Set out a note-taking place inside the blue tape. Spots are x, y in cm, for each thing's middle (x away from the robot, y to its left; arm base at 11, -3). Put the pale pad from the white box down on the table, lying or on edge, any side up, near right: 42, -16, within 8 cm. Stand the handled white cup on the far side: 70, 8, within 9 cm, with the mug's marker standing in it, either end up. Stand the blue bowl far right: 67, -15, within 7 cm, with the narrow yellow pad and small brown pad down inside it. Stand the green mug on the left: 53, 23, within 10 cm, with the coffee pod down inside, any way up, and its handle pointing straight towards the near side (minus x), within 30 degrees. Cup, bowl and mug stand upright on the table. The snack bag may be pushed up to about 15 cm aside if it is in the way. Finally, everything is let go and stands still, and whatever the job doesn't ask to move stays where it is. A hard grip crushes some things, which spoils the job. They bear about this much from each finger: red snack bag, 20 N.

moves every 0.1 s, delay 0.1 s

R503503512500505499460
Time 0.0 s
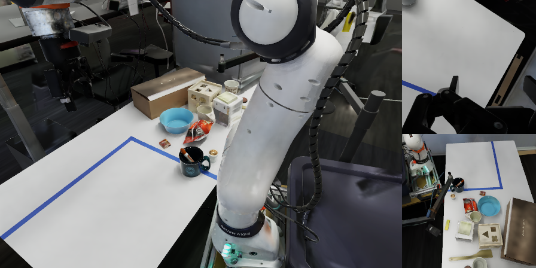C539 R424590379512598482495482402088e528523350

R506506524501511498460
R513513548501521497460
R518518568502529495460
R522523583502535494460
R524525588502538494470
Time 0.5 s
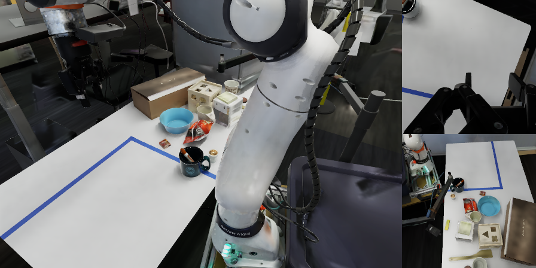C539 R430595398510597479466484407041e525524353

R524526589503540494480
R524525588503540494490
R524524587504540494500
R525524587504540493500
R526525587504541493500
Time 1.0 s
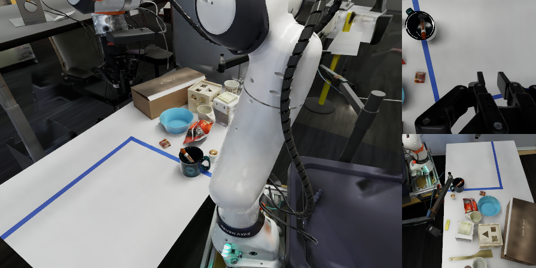C539 R440605427506597477428489432025e519525358

R527526586504541493500
R528528585504541493500
R529530584503541494500
R529532583504541494500
R529533583504541494500
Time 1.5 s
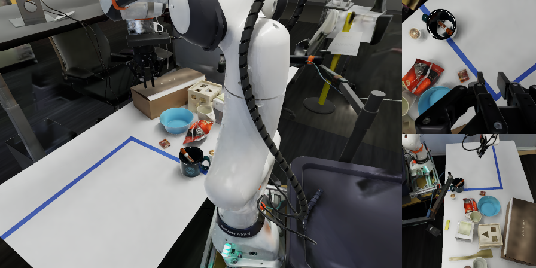C539 R453616457503598480403498476025e510528369

R528536583505541493500
R527539583506541492500
R527543582507540491500
R526547581507540490500
R528552577507539490500
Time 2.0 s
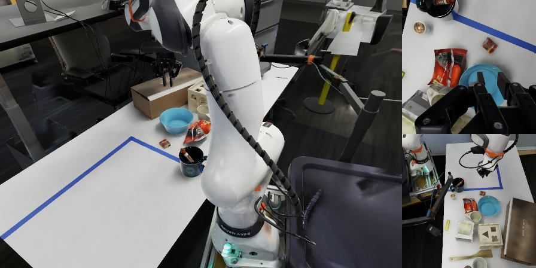C539 R466631485504599486404507527025e499537383

R530556575506538490500
R535559570506537492500
R540561566505536494500
R546558559505535497500
R551554554505534499500
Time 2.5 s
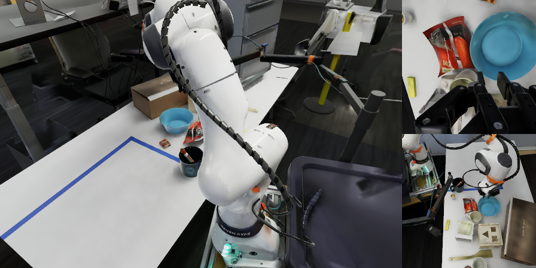C539 R483655509507599490430512571025e492553401

R548542545505530500500
R542531537505525501500
R524516525504516502500
R509505516503509502500
R498498510502505501500
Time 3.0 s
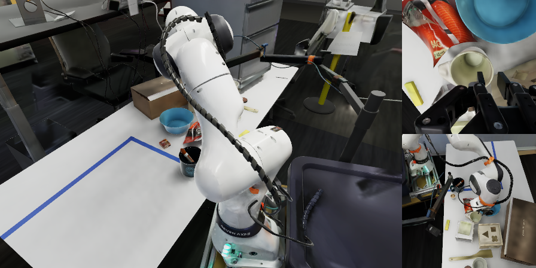C539 R497666519505600492449509585025e494562409

R494496507501503501500
R494497506
R496499503
hold
R501502499
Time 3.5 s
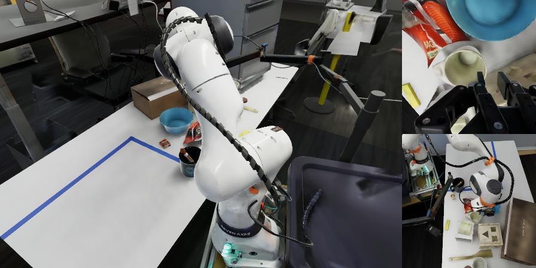C539 R495665521504600494451507587025e494563410

R502501498
R502500499
R502499499
R502498500
hold
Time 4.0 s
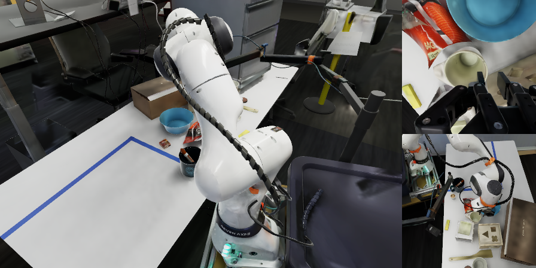C539 R495665521504600493451508587025e494564410

hold
hold
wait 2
R499508501500491500500
R499516502500483500500
R500528502500483500500
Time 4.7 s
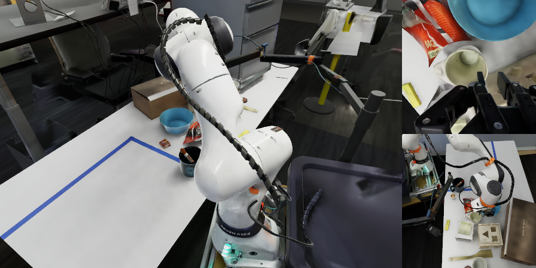C539 R495667520504600492445509583025e494565411

R502537502501486500500
R504543502502491500500
R504545501502494500500
R503537500502496500500
R501527500502497500500
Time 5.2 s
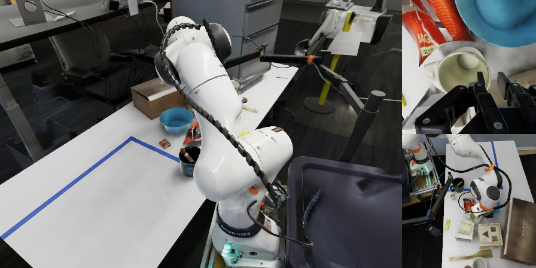C539 R496680520506600492438509578025e493569413

R500515501502498501500
R499507501502498501500
R499502502502498502500
R499501502502498501500
R499501502502498501474
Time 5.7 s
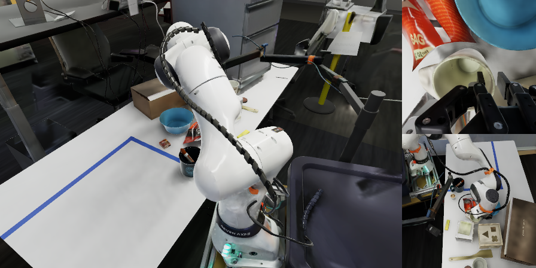C539 R497683520506600492438510578025e493572414

R498501502502498501474
R499501500501498501477
R499501499501499501487
R500501498500499501494
R499501497500500501494
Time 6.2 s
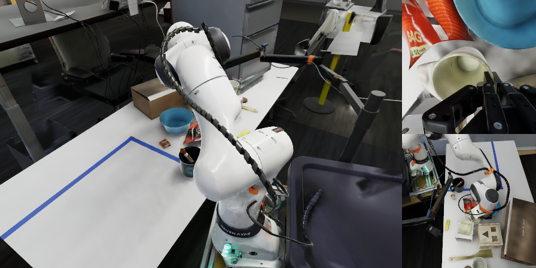C539 R496683521505600494437508577006e493571414

R499486497500500500494
R499471497
R499472498
R500476496
R502483494
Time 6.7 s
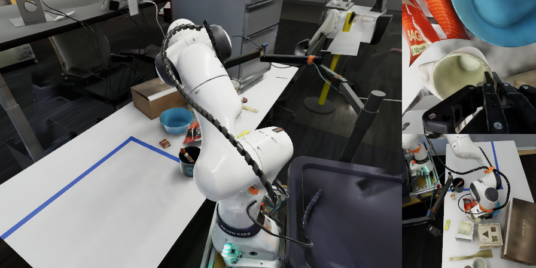C539 R496679522504600496437505577006e494569414

R503489492
R503492492497500498495
R502492493497500498495
R502491494
R502492497
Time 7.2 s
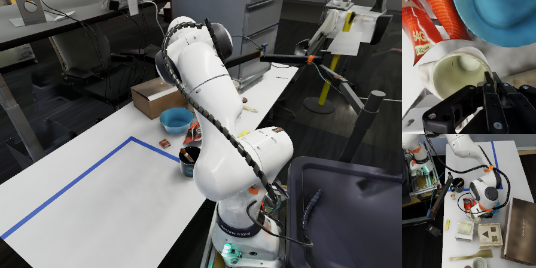C539 R496677521504600494436507577005e494568413

R501494499
R502497500
hold
R501502500
R501503501
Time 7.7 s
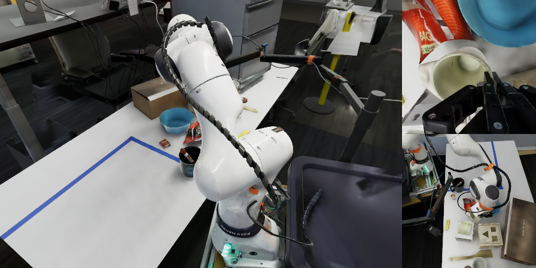C539 R496675520505600493436508577005e494567412

R500503501
R500502501
R500502502
R500502502
R501502502
R501502502
R497489501501498500495
R493476499
R485451504501494500495
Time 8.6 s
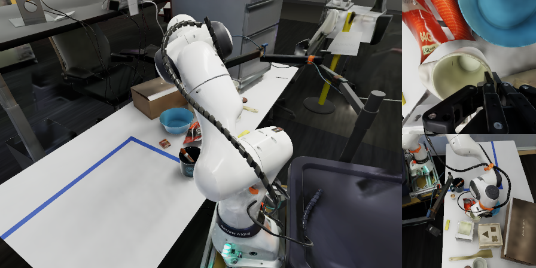C539 R496675520506600494437508577005e494566412

R478429508500490500495
R469423506499489501495
R464427504499488501495
R452450490499491501495
R442472478498493501495
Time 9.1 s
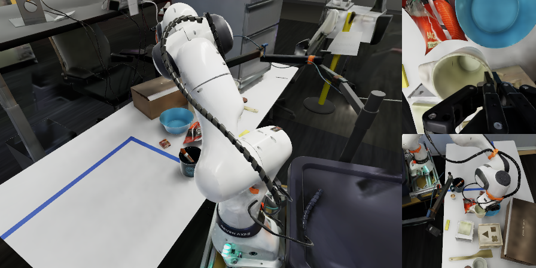C539 R486651522507600495429508570005e492561408

R432495462498497500495
R427508452498500500495
R427516443499503500495
R429518440500504501495
R433516438500504501495
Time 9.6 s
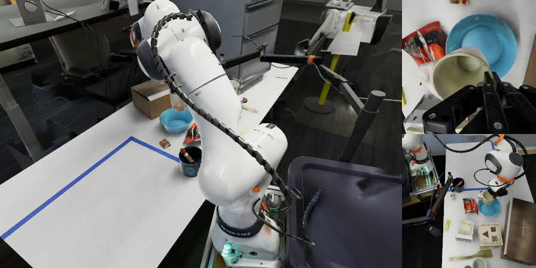C539 R455655504509599493429512570005e483557398

R435514437500504502495
R435510436500504502495
R435508436500503503495
R435505434500502503495
R436504433
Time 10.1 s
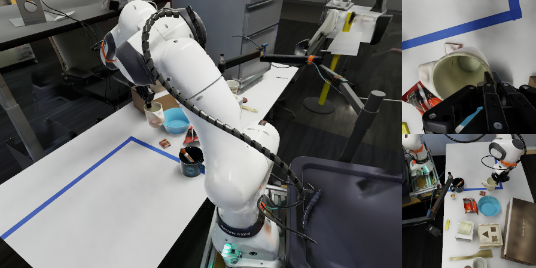C539 R432660483510599492432512572005e476554387

R439504431
R440505430500501502495
R443507428
R445508428
R448509426499502502495
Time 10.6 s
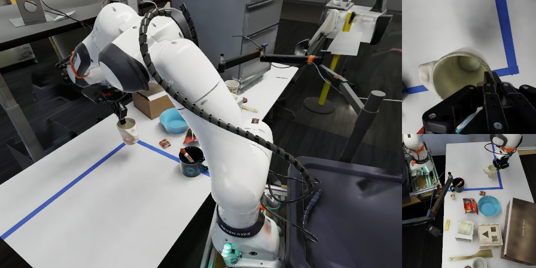C539 R407665454510599492433513573005e470552375

R450509426499502502495
R452508424499503502495
R453506423499503503495
R455506421499503503495
R456506420499504503495
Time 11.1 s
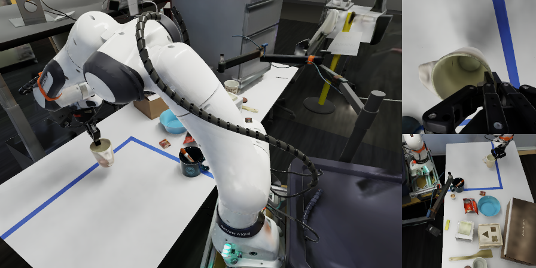C539 R389671425512599492434514574005e466552365

R461512427499504503495
R466518435498504503495
R477525457498503503495
R485531476498503503495
R491528492498502503495
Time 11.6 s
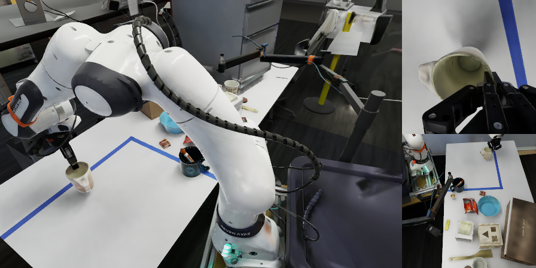C539 R380678405512599492436514575005e463553358

R494524499498502503495
R493514500498502503495
R492506499497502504495
R491501499497501504495
R491501498497501504495
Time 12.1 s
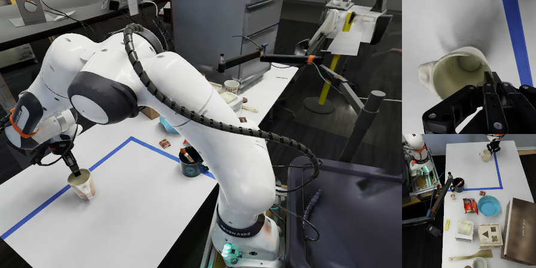C539 R380683405512599493437513576006e461556358

R492501498497501504523
R492501498497501504523
R493501499498500503522
R495501500498499502512
R497500500
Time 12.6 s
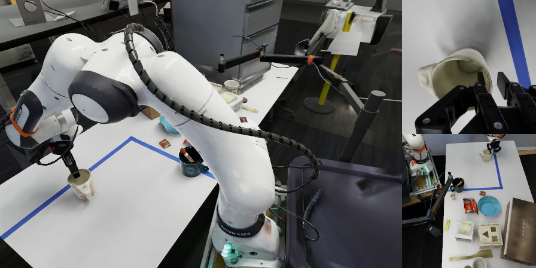C539 R379683405509599491437513577028e461556358

R498500500
hold
hold
hold
hold
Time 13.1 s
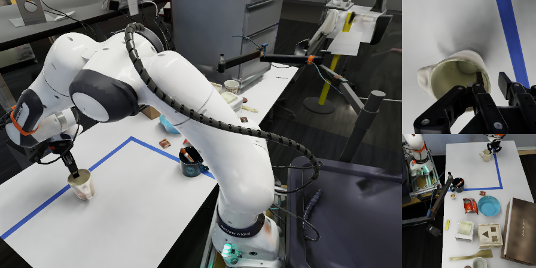C539 R378683405508599490436513576028e461555359

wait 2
R500492501
R499484502
R499471503
R501460504
R511455508500495499500
R522454511499489500500
R546467518498476501500
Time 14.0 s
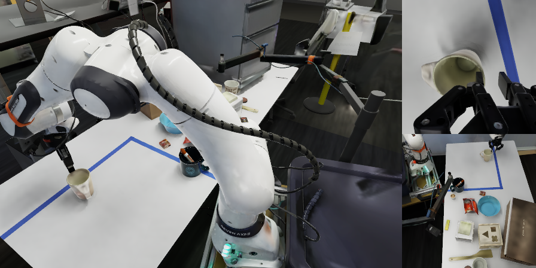C539 R377672408507599490431512571028e465551360

R567480523496465502500
R589491526495456502500
R601497527494452502500
R605497524495449503500
R604496519495448504500
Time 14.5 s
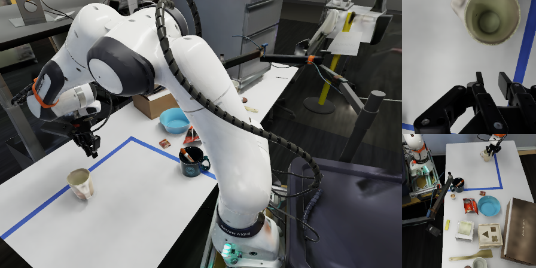C539 R401670421511599488405514530028e475543364

R603494513495448504500
R602494510495449504500
R602493508495449505500
R602493507495450505500
R602492506495450505500
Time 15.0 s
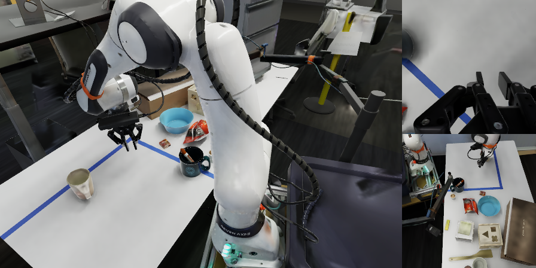C539 R440671431515598488409509460028e493533368

R602492504495450506500
R599492500496452506500
R596492497496453506500
R581493493497460506500
R566493490497466506500
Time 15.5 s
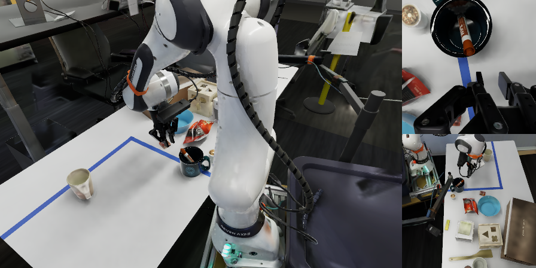C539 R473670437518598490442503419028e508528367

R539494489499478505500
R519495489500487504500
R506496491501493503500
R501497493501495502500
R501498494502497501500
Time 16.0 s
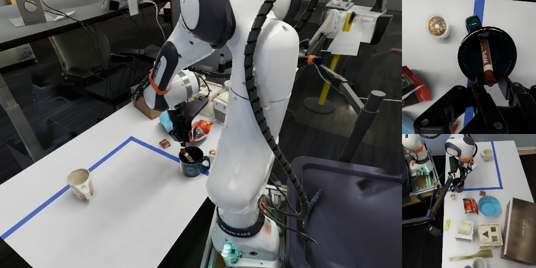C539 R483669435516598491457499410028e517526365

R501498495502498501500
R501498494
R500498495
R500498497
hold
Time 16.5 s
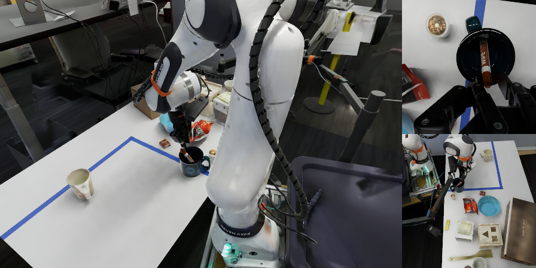C539 R483669434515599493459499409028e520525364

hold
hold
hold
hold
R501501502
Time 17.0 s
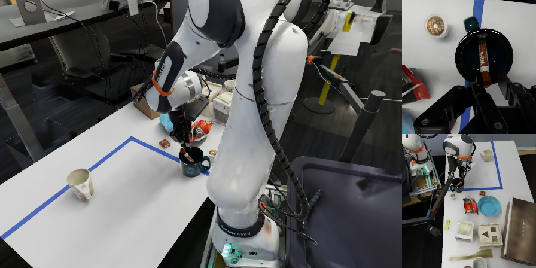C539 R483669433515599493458500409028e520525364

R501501502
R501501502
R500501502
R500501502
R502512500
R504522498
R506534496
R507542494
R507542494
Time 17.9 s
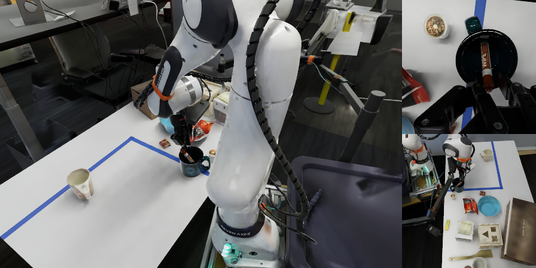C539 R485676433515599494458501409028e515527366

R506540496
R504532498
R502525498
R500516498
R498509498
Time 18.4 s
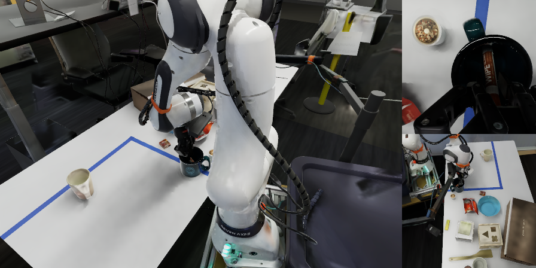C539 R487686432517598494458501409028e506529371

R497504499
R497502499
R496502499
R497502499
R499501500499500501472
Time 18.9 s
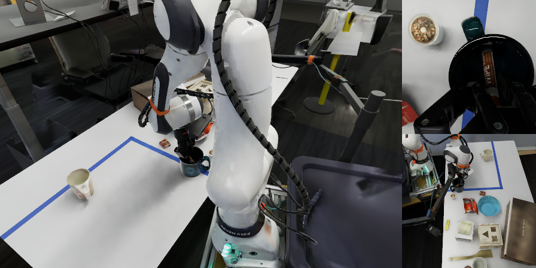C539 R486687432515599493458500409028e505530372

R501501501499500500472
R502501502500500500474
R502501502500500499484
R502501501500501499484
R501501501500500499484
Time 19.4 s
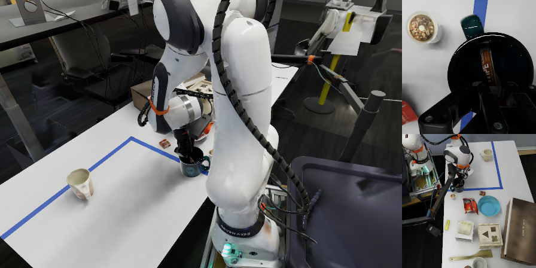C539 R486687432515599493458500409017e505530372

R500492501
R499482501
R498472501
R496463501
R494456500
R493453498
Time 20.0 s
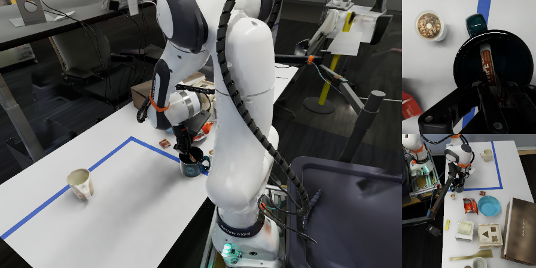C539 R484680434517598493459500409017e509528369

R493453497
R493454497
R493456497
R493457497
R495467496
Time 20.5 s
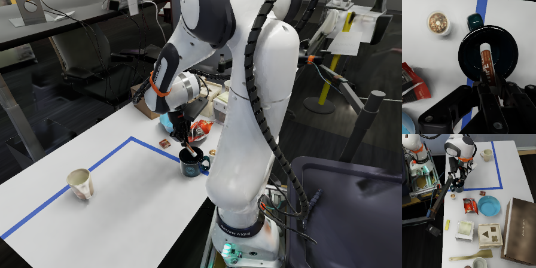C539 R482668436515599492459499409017e518525364

R497478494
R499487493
R500492492
R501494493
R500494493
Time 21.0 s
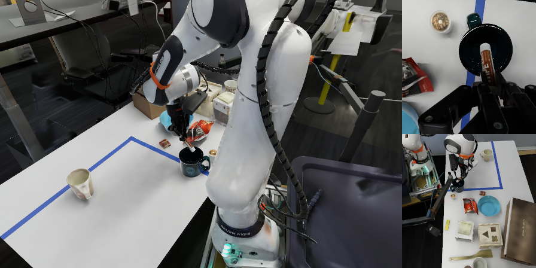C539 R481664436515599492459499409017e522525362

R500494494
R499495495
R500497496
R502499497
R502501498
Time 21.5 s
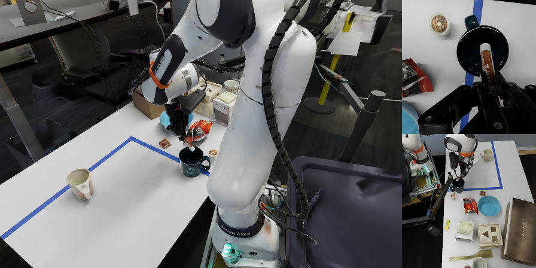C539 R481662434516598493458500409017e524525361

R502502499
hold
R499501501
R499501502
R499501502
R499501502
R499501502
R499501502
R487499500501500502490
R474496497502499503490
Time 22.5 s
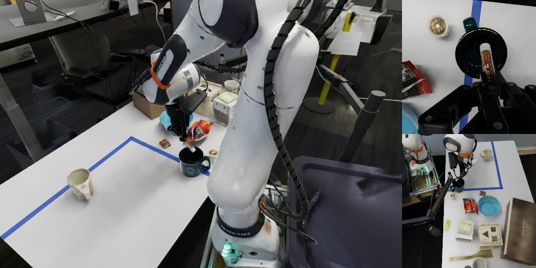C539 R481662434516598493458500409017e524524360

R450493490503499506490
R429491484504499508490
R414489478505499510490
R409489475505499510490
R410490474505499511490
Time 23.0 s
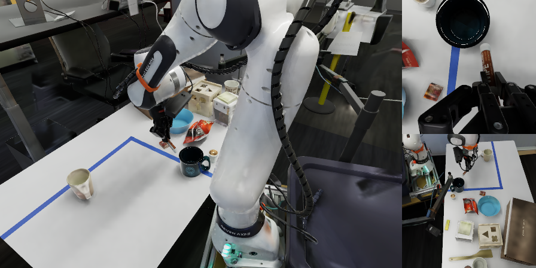C539 R458659428506600499462502408017e522524360

R411492474505499511490
R413493474505499511490
R413494473504500510490
R412496472504500511490
R411497471503500511490
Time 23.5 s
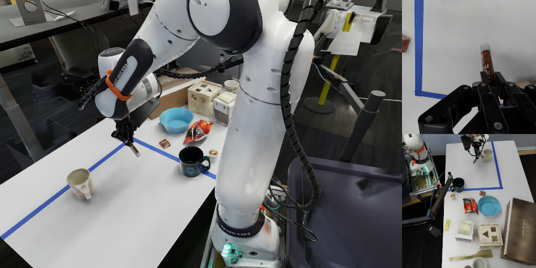C539 R422653415489599507465503406017e514525358

R411497469503500512490
R412498468502500512490
R418500469502500512490
R424501471501501511490
R440514479501501508490
